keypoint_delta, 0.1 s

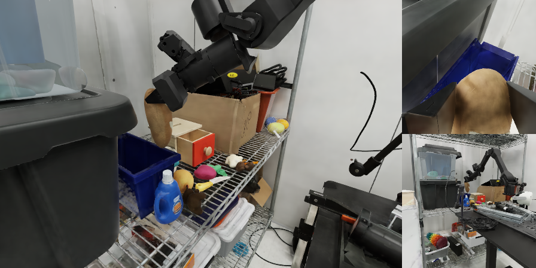R -97 81 417, -84 49 22, 17 -14 98, 36. Camera 357, 1 37 93, 100 -2 0

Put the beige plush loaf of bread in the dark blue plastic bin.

R499520498491483500488488487
